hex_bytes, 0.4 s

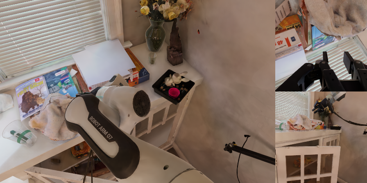R -211 569 431, -66 56 50, -75 -44 -49, 34. Camera 1153, 1 78 62, 100 -1 0

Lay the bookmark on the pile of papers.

87255285D7886FBB149DC
